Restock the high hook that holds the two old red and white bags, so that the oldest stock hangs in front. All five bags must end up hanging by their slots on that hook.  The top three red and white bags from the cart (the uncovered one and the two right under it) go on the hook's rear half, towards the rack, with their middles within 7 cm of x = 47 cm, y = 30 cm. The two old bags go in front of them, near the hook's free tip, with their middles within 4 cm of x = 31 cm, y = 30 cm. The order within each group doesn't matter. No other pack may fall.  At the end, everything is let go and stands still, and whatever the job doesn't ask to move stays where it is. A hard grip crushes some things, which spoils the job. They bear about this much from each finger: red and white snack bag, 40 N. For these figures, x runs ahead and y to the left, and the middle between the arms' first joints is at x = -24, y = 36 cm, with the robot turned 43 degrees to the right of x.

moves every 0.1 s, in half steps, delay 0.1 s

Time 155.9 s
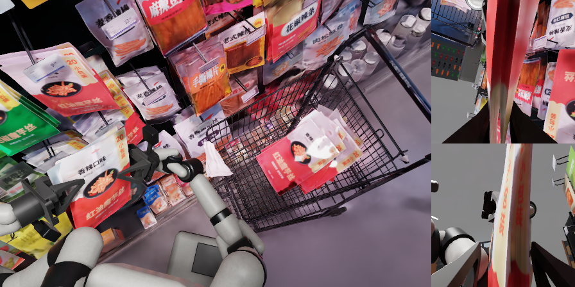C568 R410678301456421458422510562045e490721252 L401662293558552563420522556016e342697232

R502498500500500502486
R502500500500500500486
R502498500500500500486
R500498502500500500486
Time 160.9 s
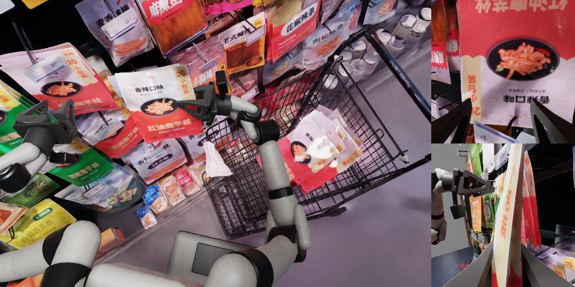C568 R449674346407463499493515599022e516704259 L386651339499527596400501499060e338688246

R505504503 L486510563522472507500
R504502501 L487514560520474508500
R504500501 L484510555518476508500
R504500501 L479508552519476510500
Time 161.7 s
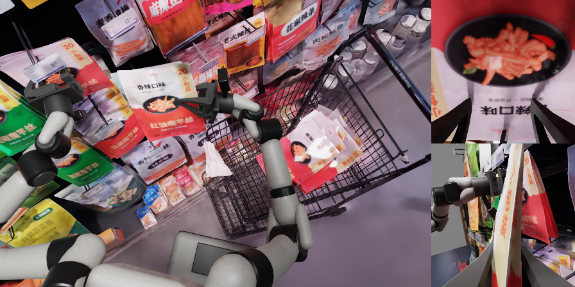C568 R450674347407464500494515599022e516703259 L377648361463493593407500463060e334675251

L468500550516482509500
L468498550517486511500
L466500549512490509500
L468504548508492508500
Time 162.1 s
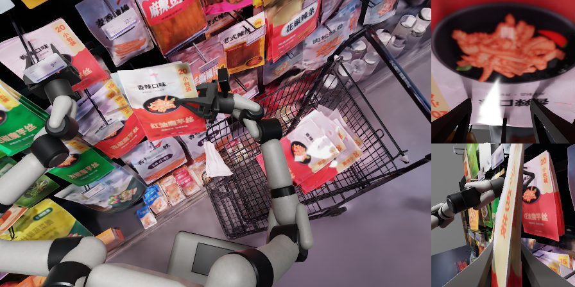C568 R450674347406465500494515599022e517703259 L371646371454479586412501453060e335671258

L480506529503496503500
L482508527503496503500
L482506529503496503500
L479510532501494504500
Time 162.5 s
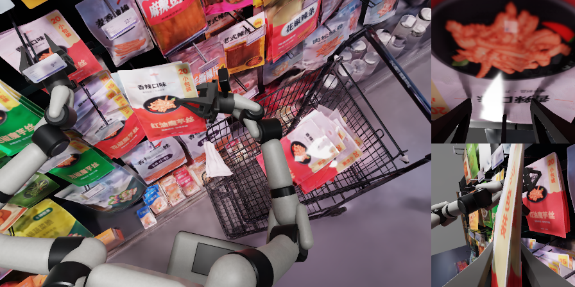C568 R450674347406465500494515599022e517703259 L367645377452473583413501450060e336669262

L486512518
L487512515500498502500
L488512517e498484511
L486512518498496502500e498482511
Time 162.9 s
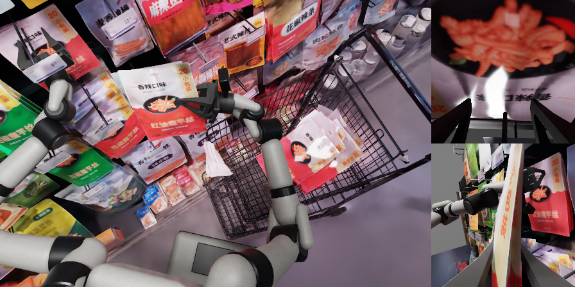C568 R450674347406465500495515599022e517703259 L365644381451470582414501449060e337667264

L487502513498496500500
L487504513500498502500
L487504513
L487508513500496502500
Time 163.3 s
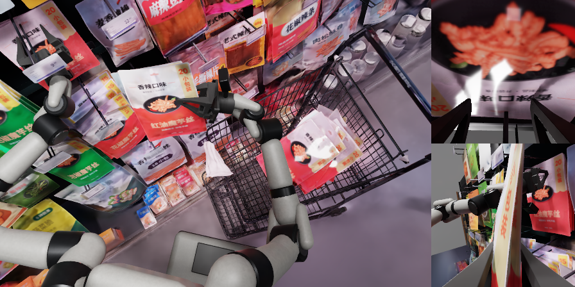C568 R450674347406465500495515599022e517703259 L363644384451469581414501448060e337664266

L490510509
L493510506
L494510501
L496510501
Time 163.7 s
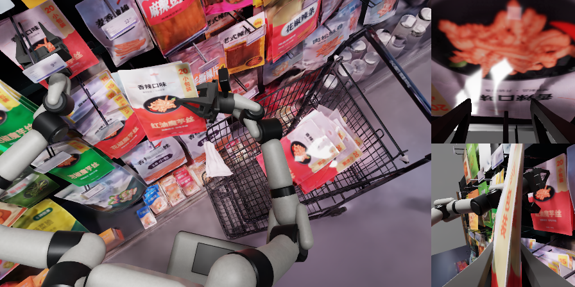C568 R450674347406465500495515599022e517703259 L362644385450468581415501448060e337664267

L496510501
L494510501
L496510501
L496510501
L496508501
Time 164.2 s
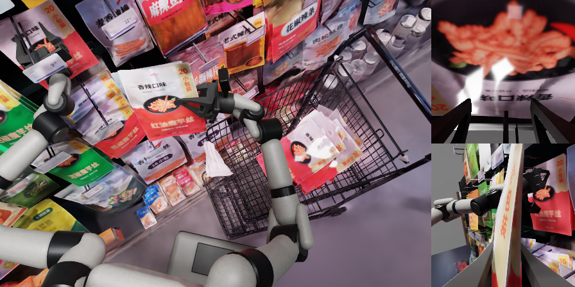C568 R450674347406465500495515599022e517703259 L362644385450468580415500447060e337664267

L496506501
L496506501
L496506501
R500498500500500500506 L513510476493506495500
L530516450486510493500
L533508447488512492500
L535490447492512494500
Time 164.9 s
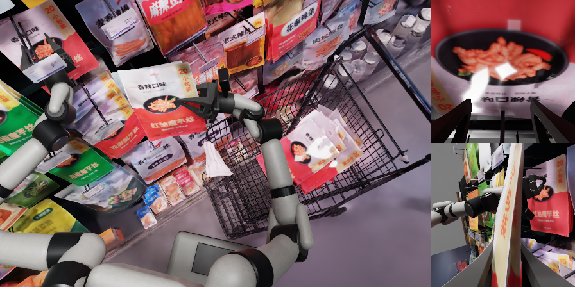C568 R450674347406465500495515599022e517703259 L363650381450475583414498448060e336667263

L536492441490512492500
L538490444492512494500
L534490443490516492500
L533492437486520491500
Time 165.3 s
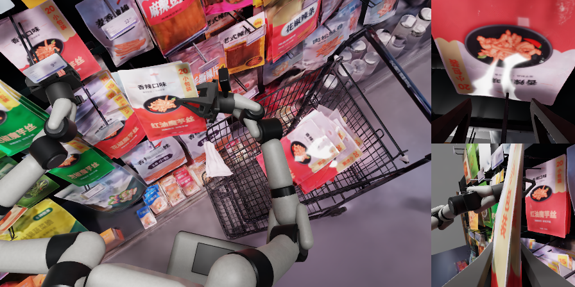C568 R450674347406465500495515599022e517702259 L371653370457488589410498456060e334674255

L532486443490518494500
L527488447488520494500
L529496440480526494500
L526508435476528493500
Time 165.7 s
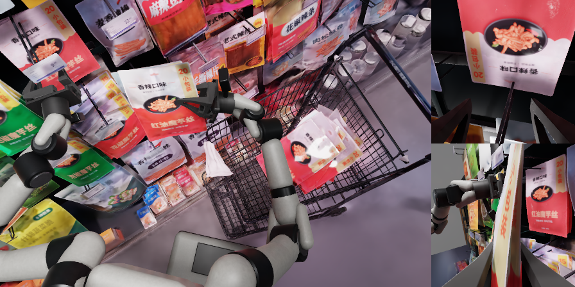C568 R450674347406465500495515599022e517702259 L376651358469500595405499469060e335680247

L526506435478528493500
L528500432480528494500
L529498428483530496500
L518488455493518497500
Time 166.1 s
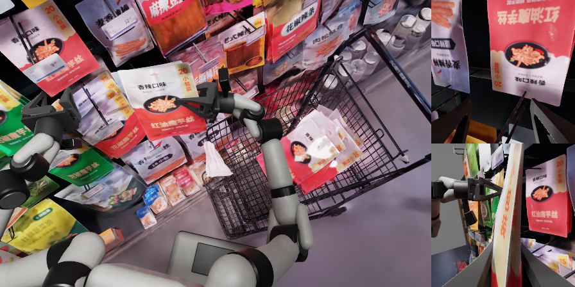C568 R450674347406465500495515599022e517702259 L382656345489520597401499489060e336685239

L514492456495518495500
L525498441491526496500
L517492449495520497500
L517496451493518495500
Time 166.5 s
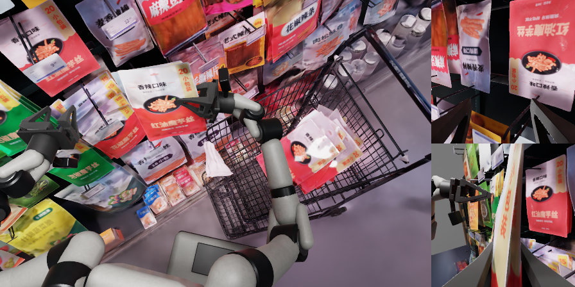C568 R450674347406465500495515599022e517702259 L385657335504528596400502504060e338689234

L529500438489526496500
L519494450493520497500
R471496490493494495500 L517500451491520498500e512522506
R444492478488488491500 L526506436489526496500e512524508
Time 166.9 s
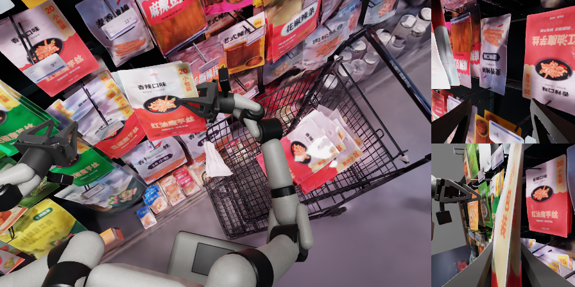C568 R450674347406465500494516599022e517702259 L390658325519536592402506518060e339691232

R444490478492488492500 L517492451495520497500
R446490478492488494500 L515494451495518497500
R442490480490490492500 L525500439491524496500
R444490478492488494500 L521504450491520498500
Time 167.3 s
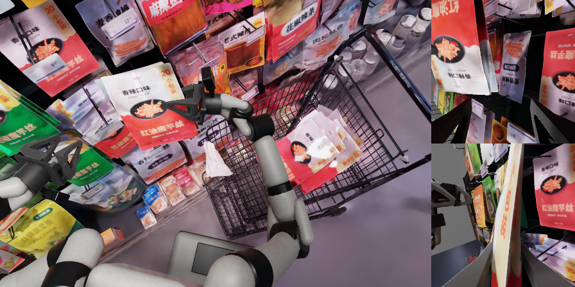C568 R440672344404471496489524597022e517700261 L394659314534542584406511532060e341693232

R443484476493488495500 L518504453491520498500e503508503
R449488483490490494500 L523504448491522498500e503508505
R444490478492488494500 L517500451493520497500
R461490484496492499500 L510498471498510498500
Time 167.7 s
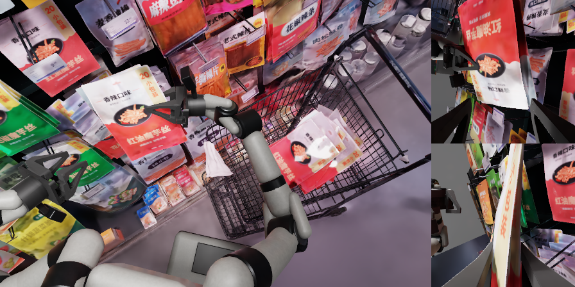C568 R430671340403476491484531594022e515698264 L398661304547548574412517545060e341694231

R484494493 L509502475498508500500
L512502473496510501500
L512500473496510501500e502504508
L510500479498510500500e501506512
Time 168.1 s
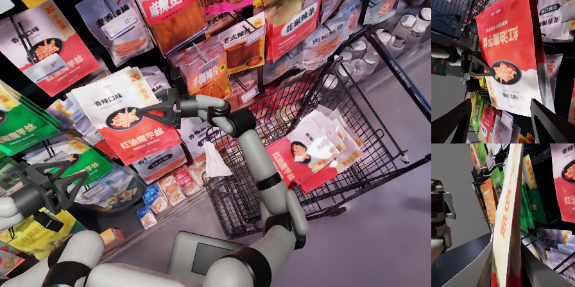C568 R427669338404476489481532593023e514697265 L399662299553550569416521550060e341694229

L509498484502508502500
L508498482502506502500
L508498482500506500500
L510500481498508500500
